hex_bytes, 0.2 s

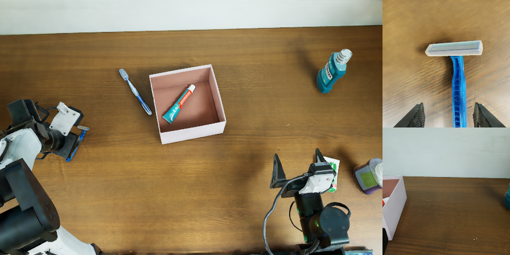R 260 731 217, -10 8 99, 99 0 10, 98. L -339 881 308, 14 93 34, 91 1 -41, 38. Camera 907, 1 93 37, 100 -1 0

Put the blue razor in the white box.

8008008008008008000008038018098008008009CD
